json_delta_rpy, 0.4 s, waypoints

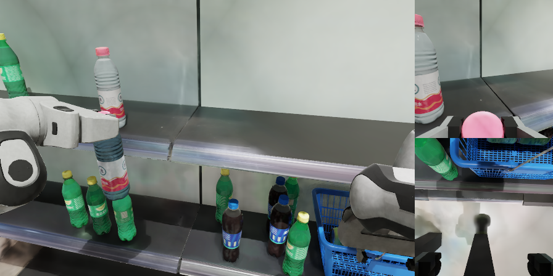R 326 -254 307, -1 0 -100, 1 -100 0, 78. L 371 363 547, 91 -32 -26, -33 -94 0, 33. Camera -120 15 774, 87 20 -45, 22 -98 0

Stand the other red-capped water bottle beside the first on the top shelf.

{"left": {"position": {"x": 19.6, "y": -5.8, "z": 111.1}, "rotation": {"roll": 0.1, "pitch": -0.4, "yaw": 4.7}, "grip": 0.00}}
